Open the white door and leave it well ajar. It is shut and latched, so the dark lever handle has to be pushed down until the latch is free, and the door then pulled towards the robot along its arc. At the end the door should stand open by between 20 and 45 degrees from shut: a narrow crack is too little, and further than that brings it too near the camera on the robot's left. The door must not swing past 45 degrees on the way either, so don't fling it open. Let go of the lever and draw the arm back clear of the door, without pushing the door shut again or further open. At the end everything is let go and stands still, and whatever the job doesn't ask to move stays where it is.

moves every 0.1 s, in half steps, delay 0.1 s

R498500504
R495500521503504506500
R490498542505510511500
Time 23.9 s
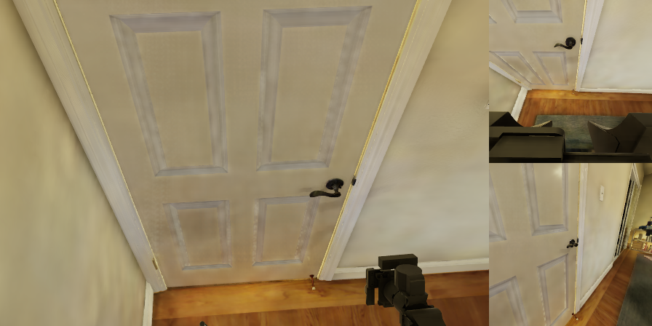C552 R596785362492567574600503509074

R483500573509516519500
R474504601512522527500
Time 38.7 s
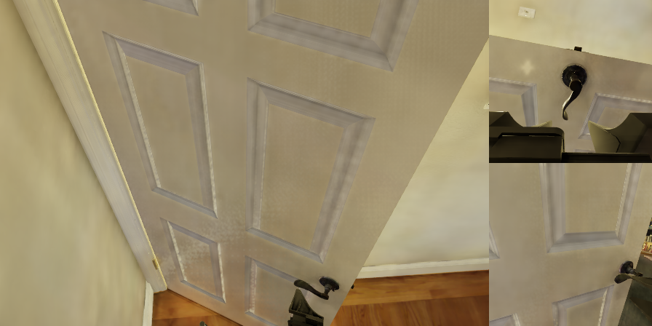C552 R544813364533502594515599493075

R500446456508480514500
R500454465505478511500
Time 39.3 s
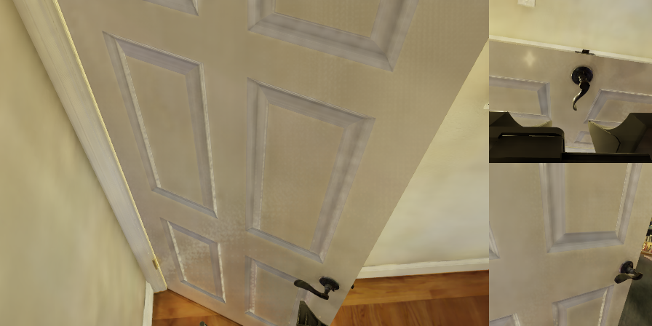C552 R544806355519501598511599497075

R501476480503486506500
R501468477503484506500
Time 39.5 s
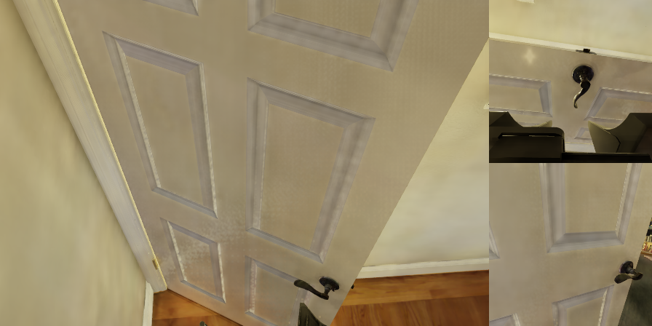C552 R544806354516501599512599497075

R502468482503488506500
R500474489503492506500
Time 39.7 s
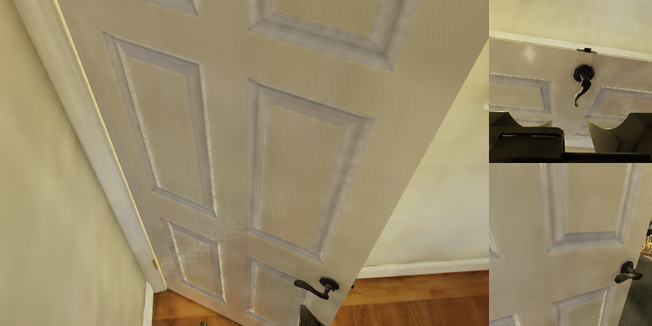C552 R544803352513501599510599498075

R499486496
R500494497
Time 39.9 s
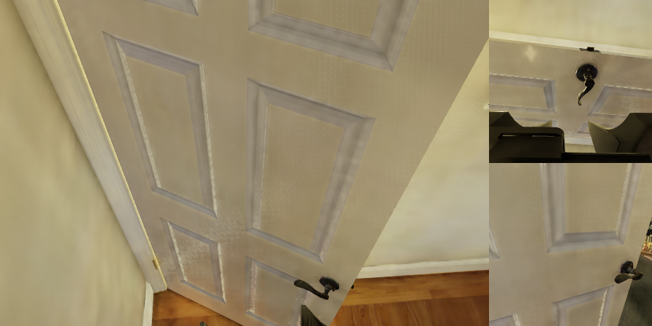C552 R544803352511501599510600498075

R502492496
R503490497
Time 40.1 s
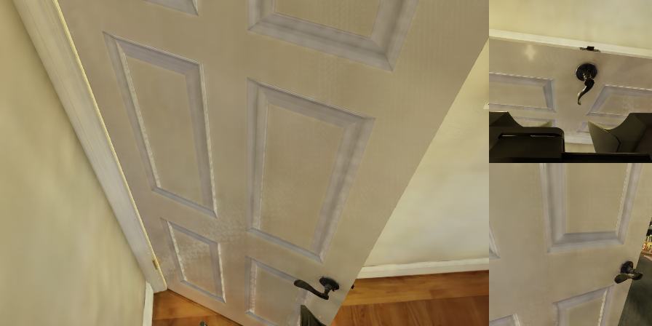C552 R544803352511501599510599498075

R503490497
R501490499
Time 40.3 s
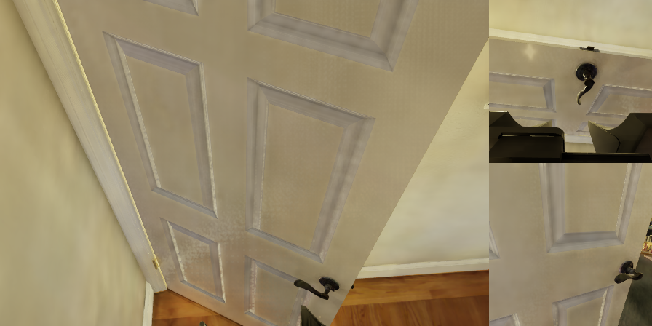C552 R544802352511501599510599498075

R501496499
hold
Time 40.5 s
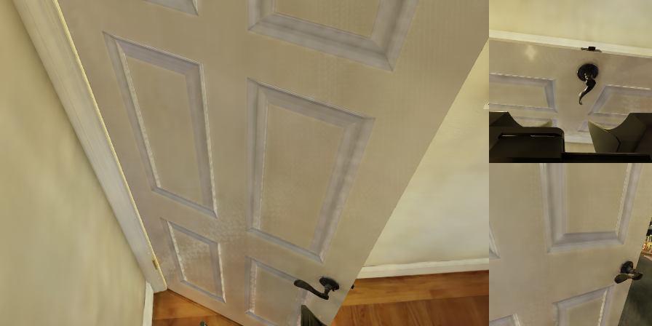C552 R544801352511500599509600499075

hold
hold
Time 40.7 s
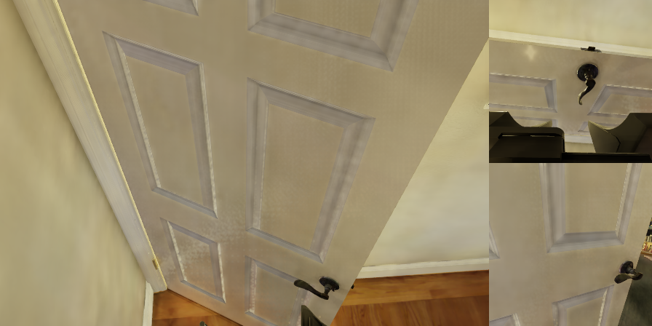C552 R544802352511501599509600498075

hold
hold
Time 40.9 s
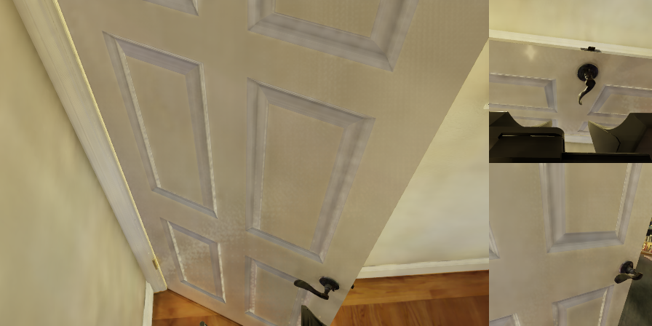C552 R544802352511501599509600498075

hold
hold
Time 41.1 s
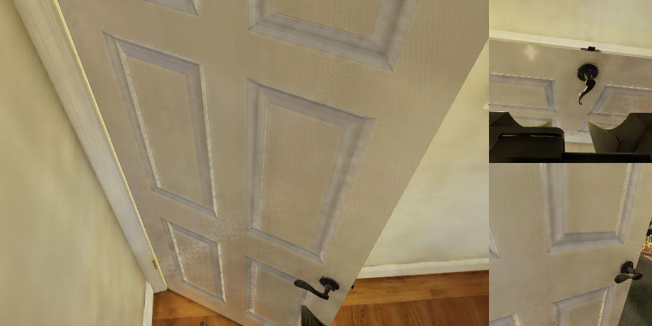C552 R544802352511501599509600498075

hold
hold
